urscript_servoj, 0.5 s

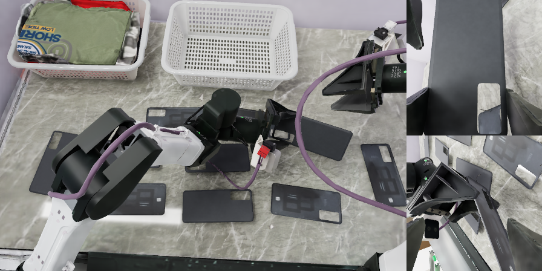R joints -17 111 90 -63 -60 -10, 377 -269 175, 31 82 -49, 13 -54 -83, 86. L joints -46 134 77 47 50 61, 335 -188 94, -10 -99 -10, -58 14 -80, 76. Camera 9 12 702, 46 0 -89, 1 -100 0
servoj([-0.2890, 1.9302, 1.5748, -1.0993, -1.0467, -0.1673]) # right
rq_move(0) # right
servoj([-0.8021, 2.3310, 1.3489, 0.8244, 0.8766, 1.0599]) # left
rq_move(30) # left

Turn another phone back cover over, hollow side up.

servoj([-0.3377, 1.9183, 1.4481, -1.3364, -1.3561, -0.2430]) # right
servoj([-0.7686, 2.2482, 1.1986, 1.3417, 0.9204, 1.3186]) # left
rq_move(67) # left
